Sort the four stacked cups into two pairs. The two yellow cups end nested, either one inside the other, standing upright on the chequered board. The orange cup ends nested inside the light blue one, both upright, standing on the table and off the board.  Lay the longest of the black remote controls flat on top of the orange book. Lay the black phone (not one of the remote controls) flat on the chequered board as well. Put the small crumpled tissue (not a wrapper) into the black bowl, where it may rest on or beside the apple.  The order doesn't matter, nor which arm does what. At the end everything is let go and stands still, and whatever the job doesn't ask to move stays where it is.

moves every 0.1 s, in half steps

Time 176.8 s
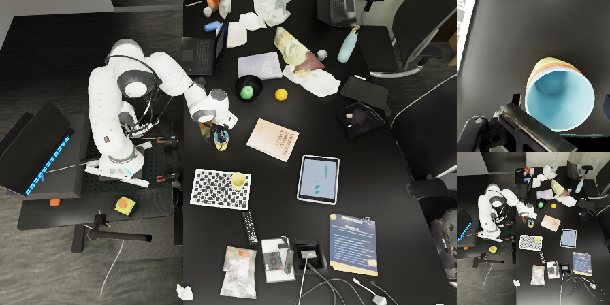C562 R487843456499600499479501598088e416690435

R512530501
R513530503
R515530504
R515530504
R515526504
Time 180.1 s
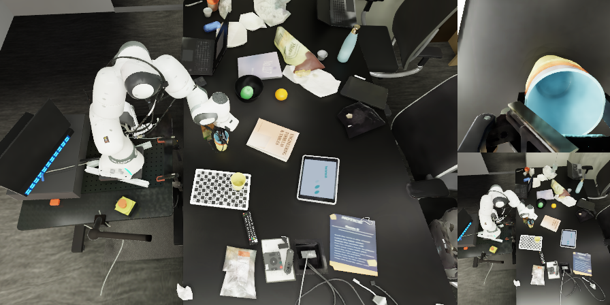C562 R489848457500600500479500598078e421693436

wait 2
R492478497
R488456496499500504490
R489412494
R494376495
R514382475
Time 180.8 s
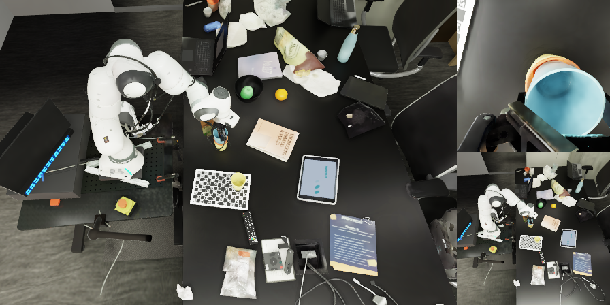C562 R489838457497600500479500598078e415688434

R531402453
R542432436
R555470426
R568496426
R576510428
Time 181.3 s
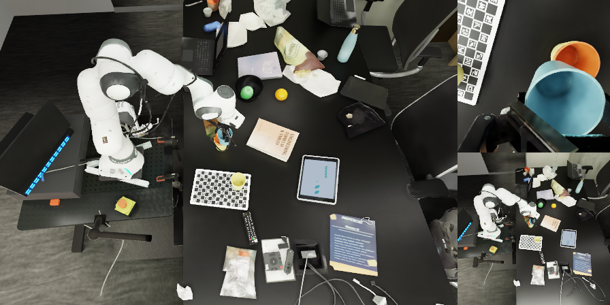C562 R495825446498600500480499598078e408684429

R565518449
R563544458498498499490
R562566462
R566584460
R561574467
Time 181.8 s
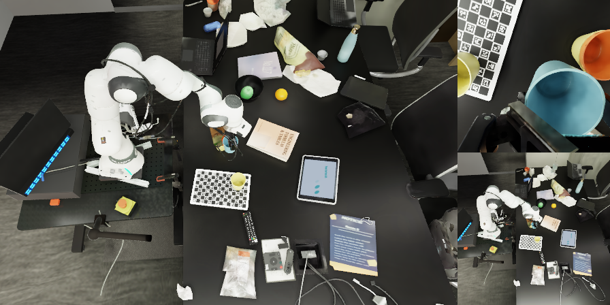C562 R501829438497600500479499598078e414687428

R556586473
R549594482
R545600487499500494490
R543590490
R538584494499500494490
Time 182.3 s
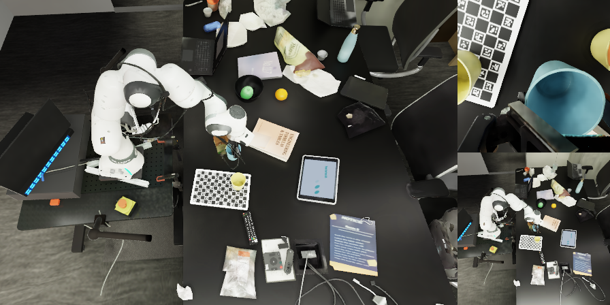C562 R505843434497600500480499598078e425695429

R537574498499498494490
R534566501501498493490
R532558502501498493490
R529552502
R527546501
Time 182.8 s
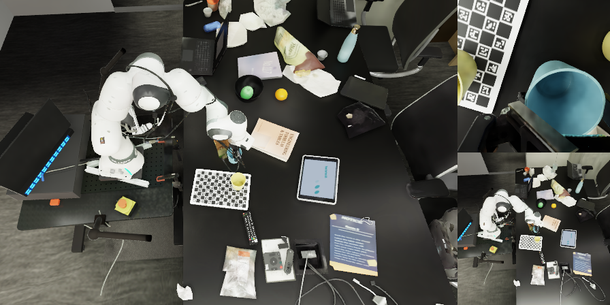C562 R506851433498600500479500598078e430700429

R526542502
R526540502
R525540504
R523540503
R523534503
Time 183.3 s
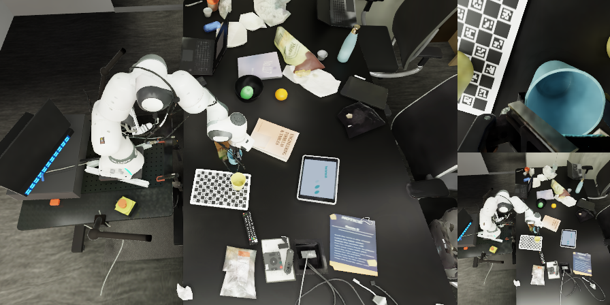C562 R506855433498600500479500598078e432702429

R524530501
R524524501
R524522501
R522522502
R522522502
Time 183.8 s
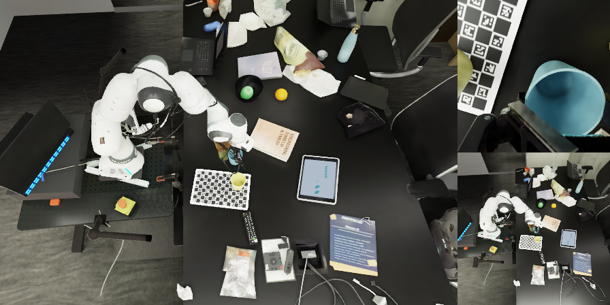C562 R508856433499600500479500598078e433703430

R519520502
R512516501
R507508501
hold
hold
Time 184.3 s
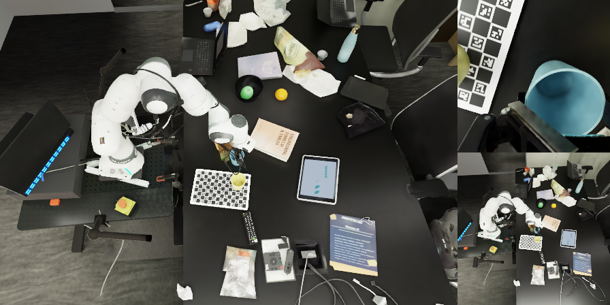C562 R510858433500600500479500598078e435705430

hold
hold
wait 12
R497496500500500500514
R497496500500500500510
R497496500500500500510
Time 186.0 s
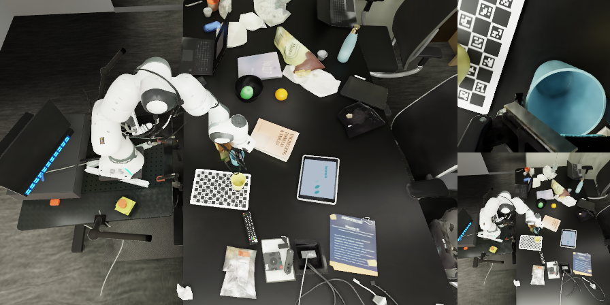C562 R510858433500600500479500598086e435705430

R497498500500500500505
R493476499500500503500
R487456500499500504500
R471422518
R455396536
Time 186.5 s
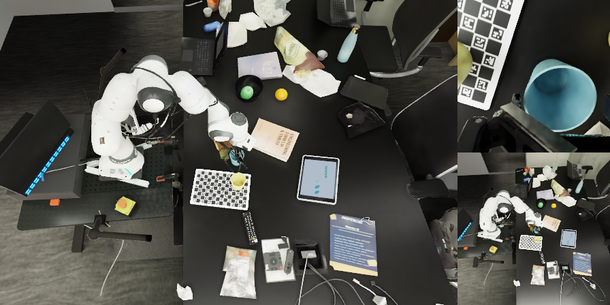C562 R509853434500600501478499598088e432701430

R437406555
R426426566
R419450569496504505500
R436474547495506504500
R447486542496506502500
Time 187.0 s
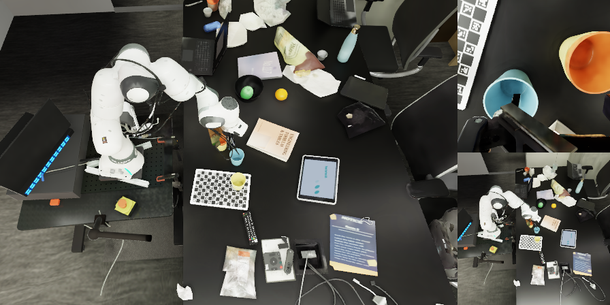C562 R499841446499600502477498597088e420691432

R456492537494506501500
R463496537496504499500
R471496538495504496500
R477496533495504496500
R487496523496504495500
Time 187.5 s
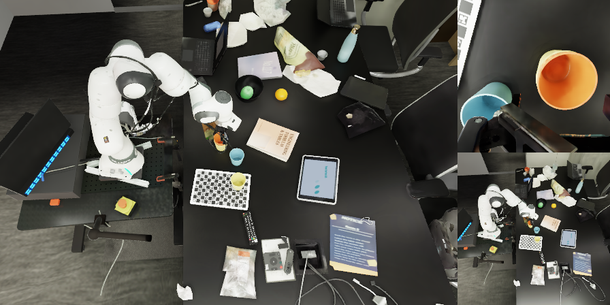C562 R490840454498600502477498597088e416689434

R495504514495504496500
R499510507495504496500
R501514506495504496500
R502518507495504496500
R503522510495504496500
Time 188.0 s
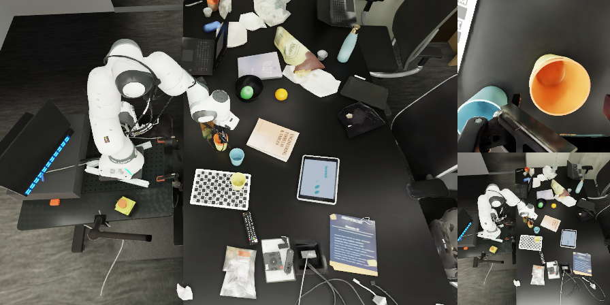C562 R488841456498600502478498597088e415689435

R504524511495504496500
R507524508495504496500
R509520507495504496500
R512518504495504496500
R512514504495504496500
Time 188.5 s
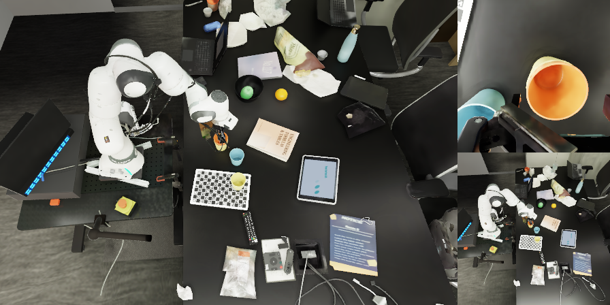C562 R487842456499600502478498597088e416689435

R512514504495504496500
R512514504
R510512503
R510510500
R510506497
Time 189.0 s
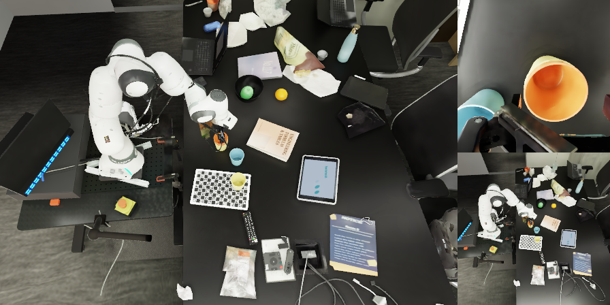C562 R487844457500600500479500598088e417690436

R511502496
R510498497
R506498499
hold
hold
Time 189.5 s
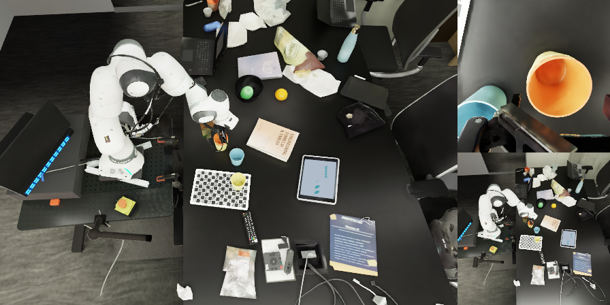C562 R489844457501600500480500598088e417691436

R496500499
R496500499
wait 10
R498512499
R497524500
R497528500
R500532500
R505532504
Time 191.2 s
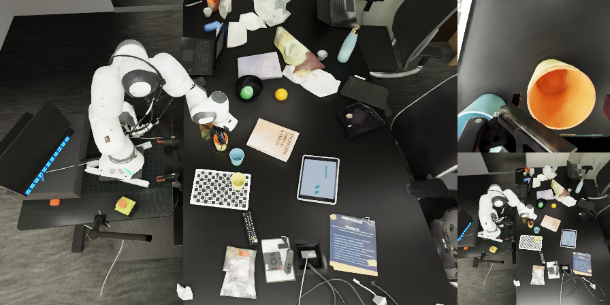C562 R487847456498600499480501598088e419692437

R509530505
R512528507
R512526507
R513526510
R513524510
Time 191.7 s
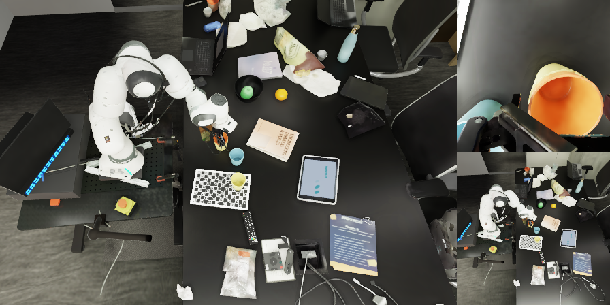C562 R486851455498600498479501598088e421694438

R514518511
R514512511
R514508511
R513506513
R513504513
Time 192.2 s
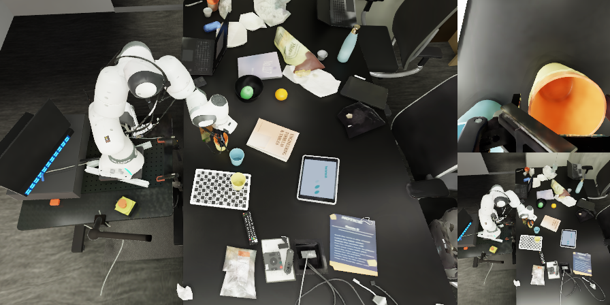C562 R487853456499600498479501598088e423695439

R510506510
R506504505
R503504502
R503500500502500501460
R501498498502498501460
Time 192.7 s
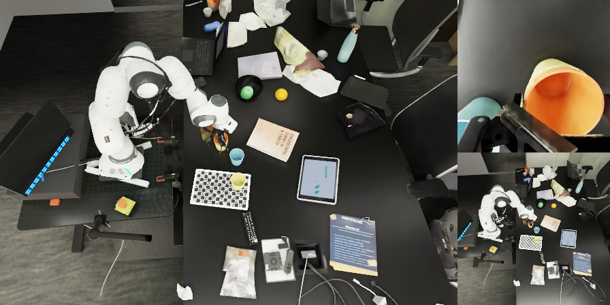C562 R488853457500600500480501598082e424696439

R501498498502498501460
R498498499502498501460
R497498498499498502460
R497498500499498502460
hold
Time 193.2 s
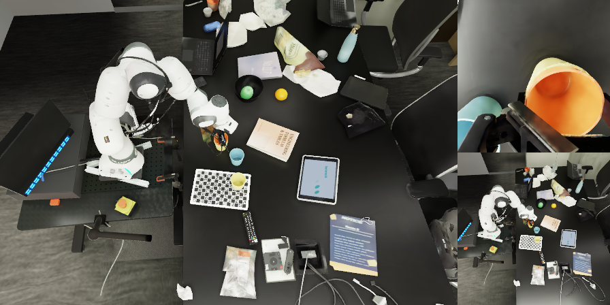C562 R488853457500600500480500598078e424696438

hold
hold
hold
hold
hold
hold
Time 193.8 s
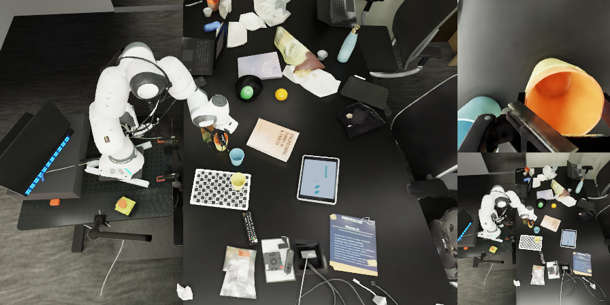C562 R488853457500600500479500598078e424696439

hold
R498498496
R499498494
R499498494
R500498497
hold
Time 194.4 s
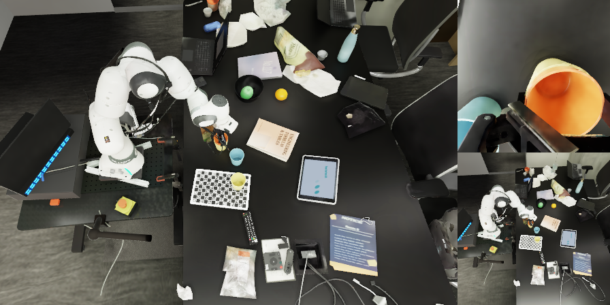C562 R488853457499600500479500598078e423695438

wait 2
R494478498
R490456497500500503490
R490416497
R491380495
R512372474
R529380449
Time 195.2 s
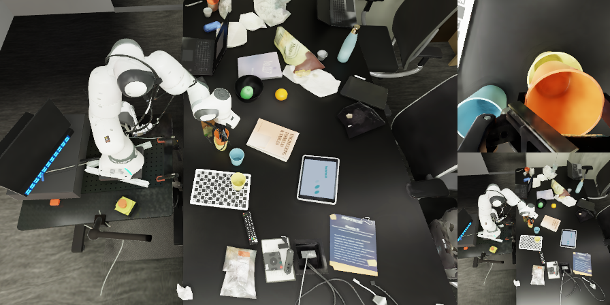C562 R490839456498600500479500598077e416689435

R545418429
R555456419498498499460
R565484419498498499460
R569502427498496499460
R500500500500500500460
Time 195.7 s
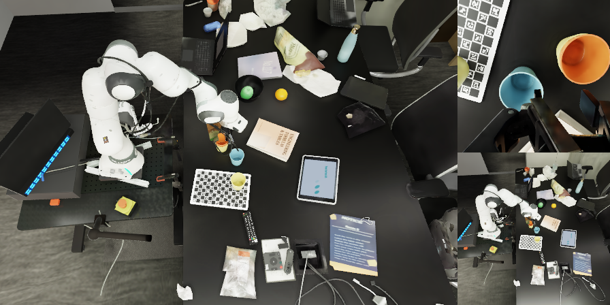C562 R498829444499600500481500598046e411686430

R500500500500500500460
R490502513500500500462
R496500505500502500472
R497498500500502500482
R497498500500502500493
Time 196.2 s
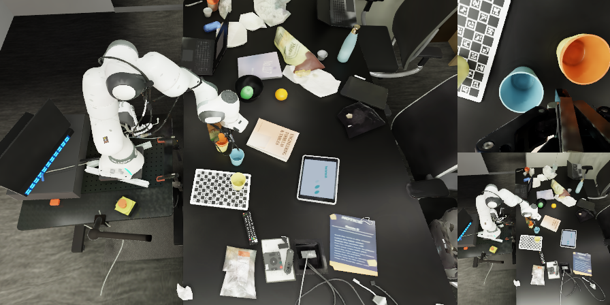C562 R498829443498600500480500598000e412686430

hold
hold
R488512516501502498540
R475526532501502498540
R464542546500502497540
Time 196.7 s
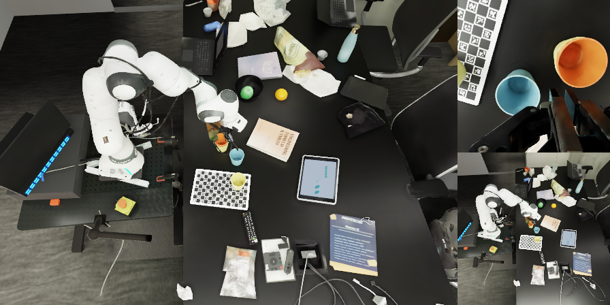C562 R496830446498600500480499598018e412686430

R464550550501502496540
R469552547499502494540
R477550540499500494540
R485546532499500494540
R495534519499500494536
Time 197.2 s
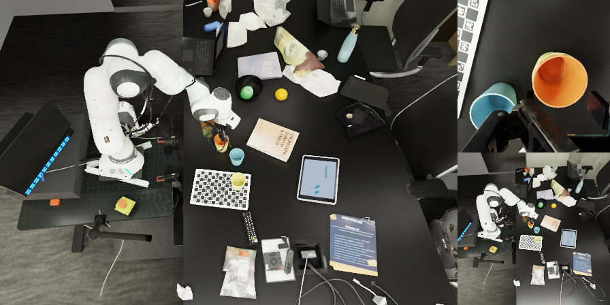C562 R489836453498600500480499598066e412687433

R500534513499502494527
R504532508499502494517
R505534506499500494507
R504536508
R505536509
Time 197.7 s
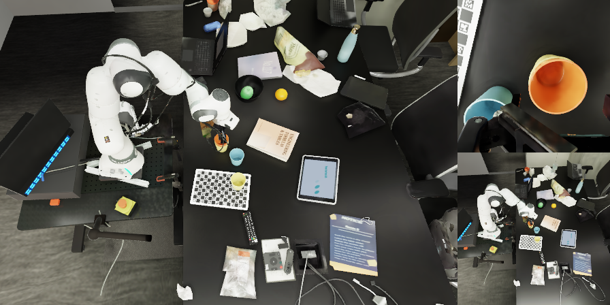C562 R489839454498600500481500598088e414688434

R505536509
R505532509
R507526508
R507522508
R508518506
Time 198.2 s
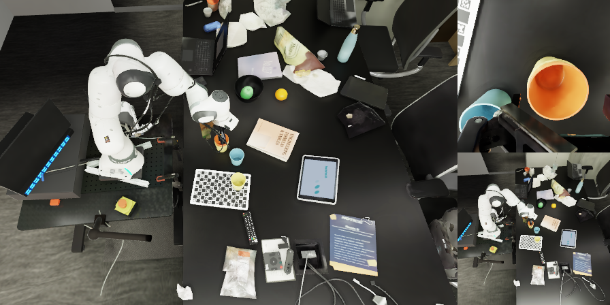C562 R488842454498600500480500598088e416689435

R509516507
R509516507
R509516507
R506514505
R505510504
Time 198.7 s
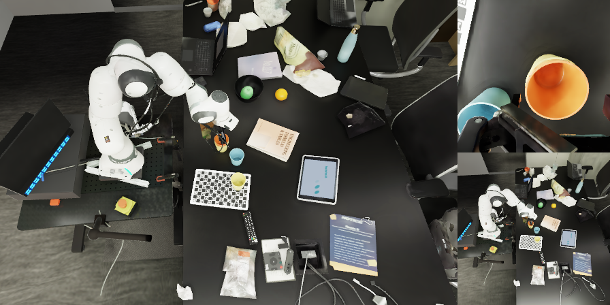C562 R489843455500600500480500598088e417690436

R503506502
hold
R503498500
R503496500
R503496500
R503496500
hold
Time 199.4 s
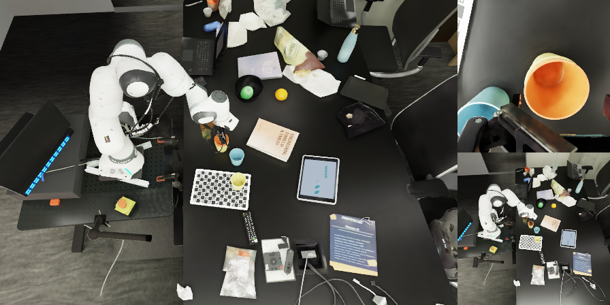C562 R489844455501600500481500598088e418691436

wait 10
R497514498
R497526498
R500530497
R500536497
R506536499
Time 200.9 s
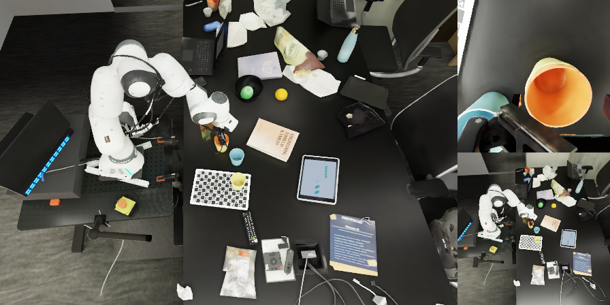C562 R488846455499600499481501598088e419692437

R509536502
R512534501
R513534503
R512532504
R512530504
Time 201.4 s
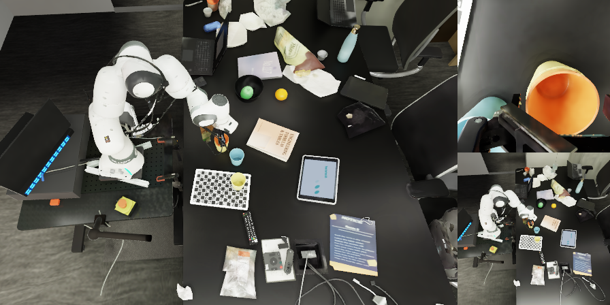C562 R488850454499600498480501598088e421694438

R512524504
R511518506
R511514506
R511512506
R509510505
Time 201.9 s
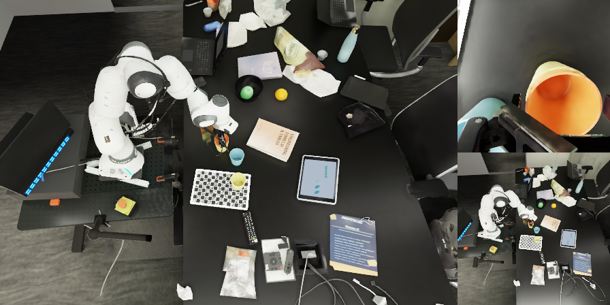C562 R488852455499600498480501598088e423695438

R509510505
R508510503
R504508501
R503504502503500500460
R502500501503500500460
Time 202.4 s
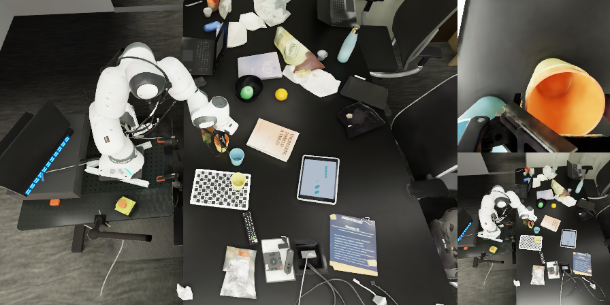C562 R489853455500600499481501598082e424696438

R500498503502500501460
R500498500502498501460
R497498500500498500460
R498498499500498500460
hold
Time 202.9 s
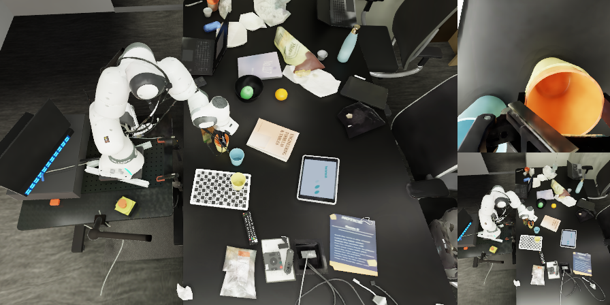C562 R489853455500600500481500598078e424695438

R494478498499500502490
R488460496499500504490
R488418496
R488380496
R505366474
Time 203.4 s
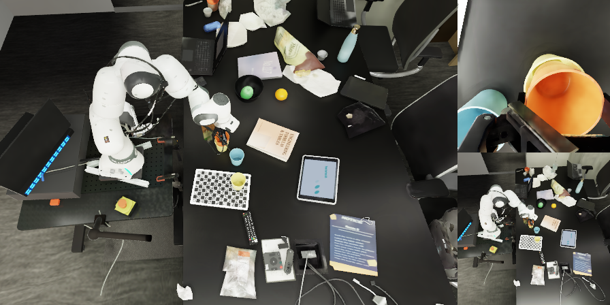C562 R490845456499600501481499598078e420692436

R521366450
R534404430
R545440419
R552470416
R552490424
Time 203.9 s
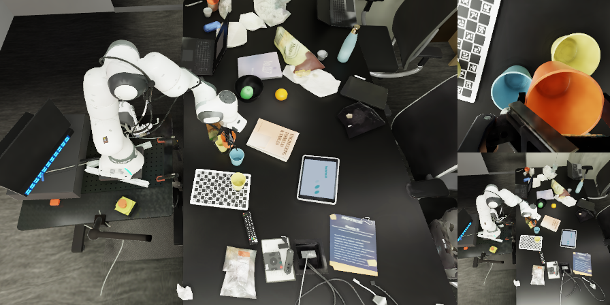C562 R499830445500600502481498598078e413687430

R549500437496500502490
R545506449
R538510461
R530508468
R524506476
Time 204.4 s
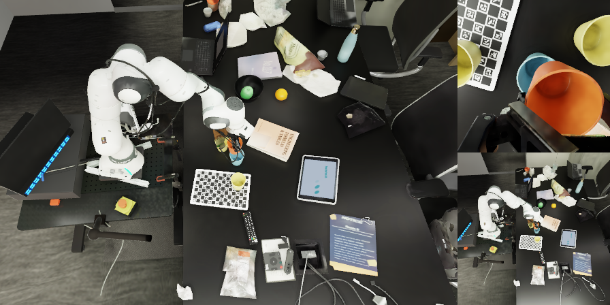C562 R507831437502600501481499598078e417689429

R516508479
R511512483
R507514485
R507516485
R508518486
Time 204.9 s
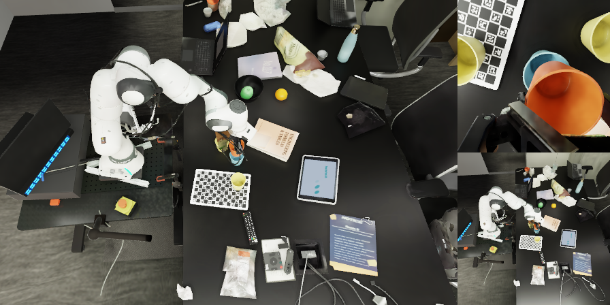C562 R509833435501600501481499598078e420691428

R507514488
R506510489
R503506492
R503502492
R502500494
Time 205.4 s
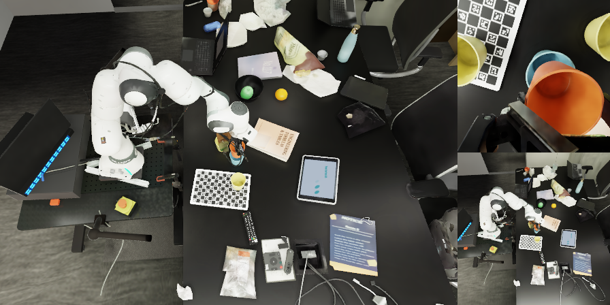C562 R510835434500600500481500598078e421692429

R501498496
hold
hold
R496500502
hold
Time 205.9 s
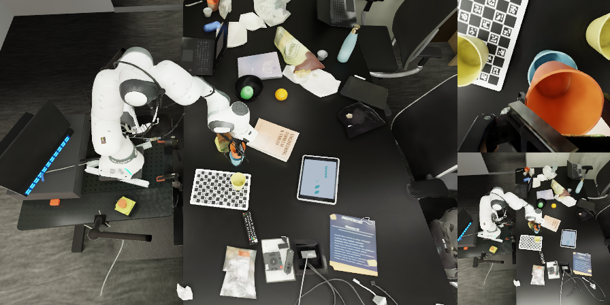C562 R510835433500600500481500598078e422692429

hold
hold
hold
hold
hold
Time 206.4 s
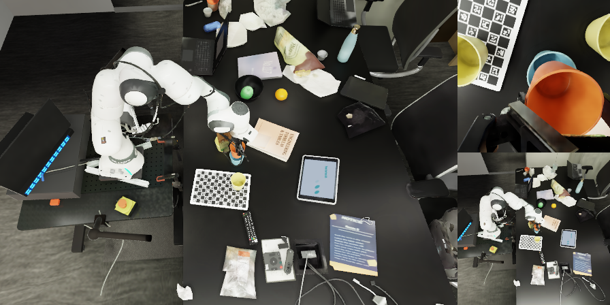C562 R510835433500600500481500598078e422692429

hold
R498522499
R498544499
R499562502
R503568502
R509564505
R512554507502498494490
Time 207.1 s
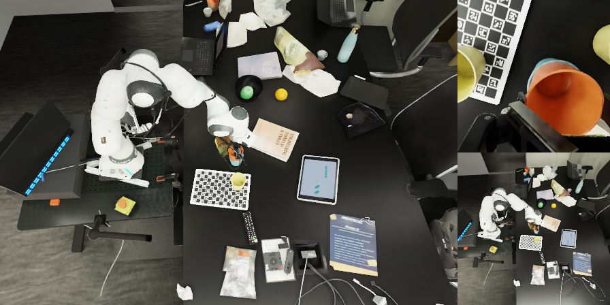C562 R507843432497600499481501598078e426696430

R515536509502498494490
R515528509502500494490
R515522509504500495490
R513522510504500495490
R513524510505500494490
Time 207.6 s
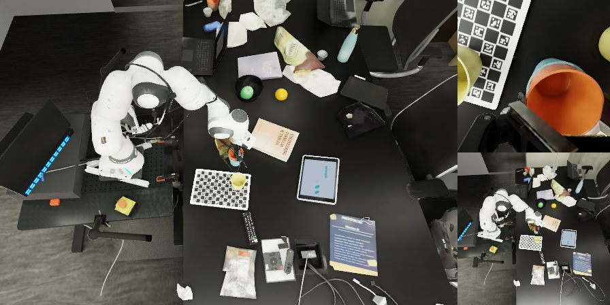C562 R508849432497600498481501598078e429699431

R513524510503500492490
R511524509502500494490
R511520509504500495490
R511514509504500495490
R514508508504500495490
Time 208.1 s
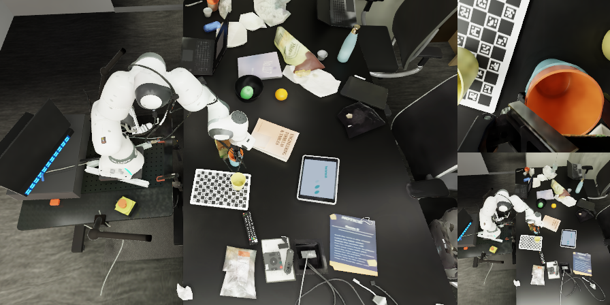C562 R508852433498600498480501598078e431701431

R512504507504500495490
R512504507504500495490
R509504507504500495490
R508504506
R506502502
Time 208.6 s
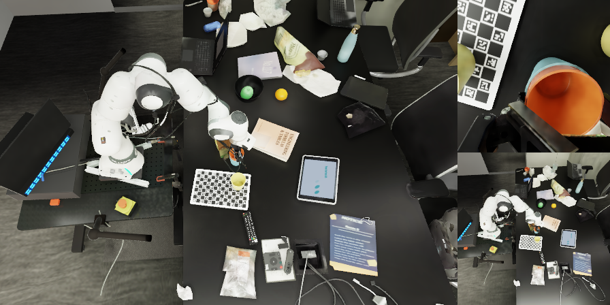C562 R509853434499600499480500598078e432701431

hold
hold
hold
hold
hold
hold
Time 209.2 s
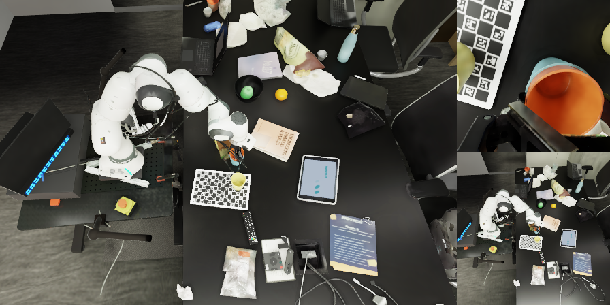C562 R509853433500600500480500598078e432701430

R500500500500500500514
R500498500500500500510
R500498500500500500510
R500500500500500500505
R493480499
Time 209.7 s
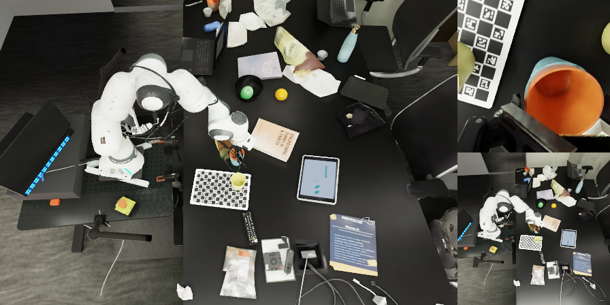C562 R509853434500600500480500598088e432701430

R487462500499500504500
R466442521
R443426544499504504500
R421436563499504504500
R404452572496508505500
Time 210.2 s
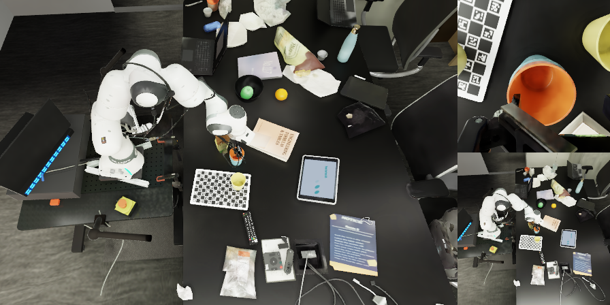C562 R507846440500600501480499598088e427697432

R400470567496508505500
R409486559496508502500
R426494544497508500500
R440498535497508498500
R452498526497508498500
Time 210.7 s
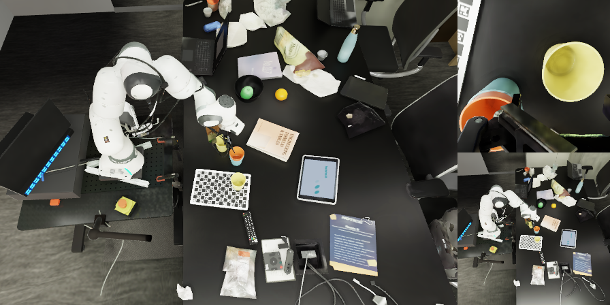C562 R495846452499600501481499598088e421693436

R459496524497508498500
R468492515497506498500
R473496509497506498500
R478500503497506498500
R479504501
